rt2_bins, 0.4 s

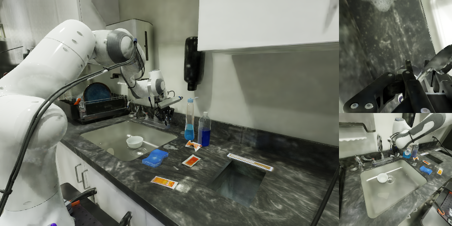R 756 140 48, 21 -11 -97, -87 43 -24, 25. Camera -88 -480 404, 78 56 -27, 58 -81 0

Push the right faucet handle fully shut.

0 135 124 131 124 119 142 186
